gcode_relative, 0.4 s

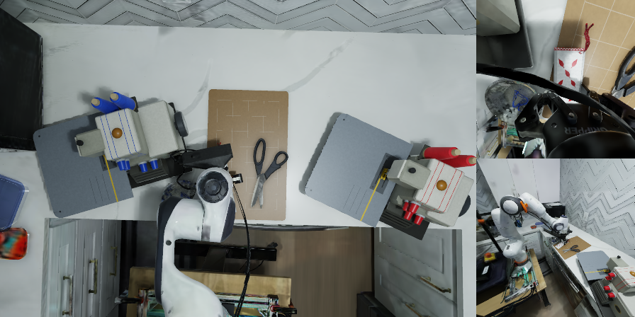R 495 -8 17, 1 0 -100, 26 -96 0, 65. Camera 536 -60 1147, 3 0 -100, 7 -100 0

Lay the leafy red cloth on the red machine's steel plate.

G91 G1 X-1.8 Y-19.8 Z77.1 A-0.1 B0.0 C9.9 S25.7
